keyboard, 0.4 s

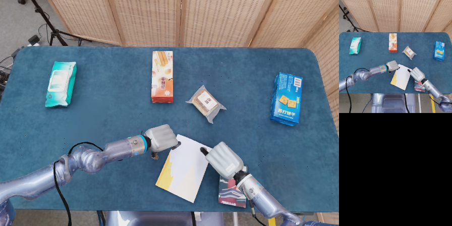R 162 791 151, -22 96 14, -77 -26 58, 60, tips -30 83 127, -46 134 146, -40 75 88, -58 70 83, -71 71 70. L -16 802 167, 9 93 -34, 87 9 48, 57, tips 4 86 128, 19 137 148, 25 77 92, 37 78 76, 51 81 62. Camera 843, 0 93 37, 100 0 0

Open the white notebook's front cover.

R> a17 f9 s5 e1 z7 index 0 1 0 L> a9 f6 w4 k1 q1 x5 index 0 -1 0
